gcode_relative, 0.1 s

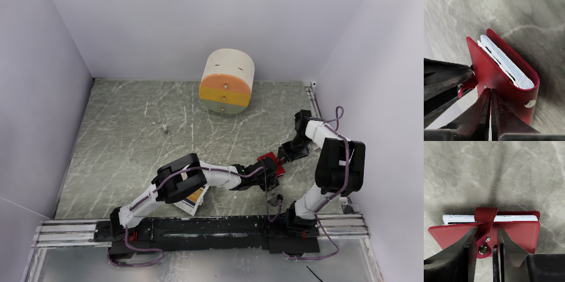R 265 -311 35, 0 1 -100, -94 -33 -1, 20. L 230 -268 30, 27 -75 -60, -20 57 -80, 0. Camera -175 35 938, 51 -5 -86, -3 -100 4

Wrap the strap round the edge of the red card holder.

T1 G91 G1 X0.3 Y0.0 Z0.0 A-0.2 B0.0 C0.0 S17.7
T2 G91 G1 X0.0 Y0.0 Z0.0 A0.0 B0.0 C0.0 S0.4
